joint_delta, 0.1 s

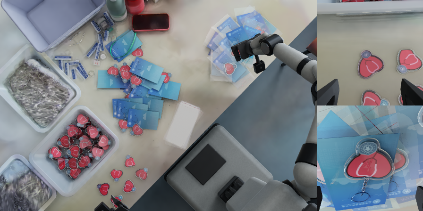R joints -54 60 -76 -64 -74 -35 -11, 414 -450 73, 24 -7 -97, 33 94 1, 88. L joints 41 51 51 -138 58 59 -6, 364 401 138, 68 -2 -73, -3 -100 0, 60. Camera 424 63 1536, 5 -6 -100, -71 -70 0

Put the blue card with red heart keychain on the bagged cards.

R407634414321568519438502 L500500500500500500500501
